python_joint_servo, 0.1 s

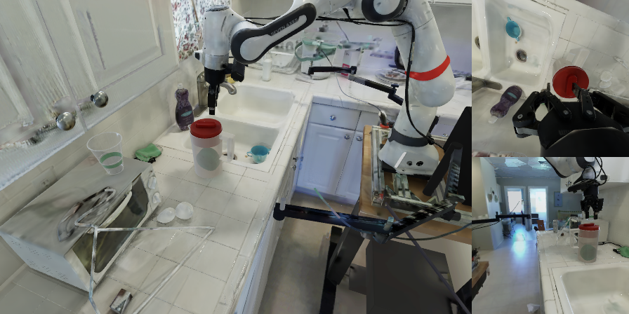R joints -5 35 27 -83 -20 120 10, 711 191 274, 10 -1 -99, -26 96 -4, 59. Camera 321 1041 780, 26 -74 -62, -94 -33 0
arm.servo_j([-0.084, 0.608, 0.465, -1.441, -0.349, 2.093, 0.177])
arm.gripper.move(0.059)

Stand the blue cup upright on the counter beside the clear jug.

arm.servo_j([-0.161, 0.543, 0.485, -1.535, -0.295, 2.057, 0.108])
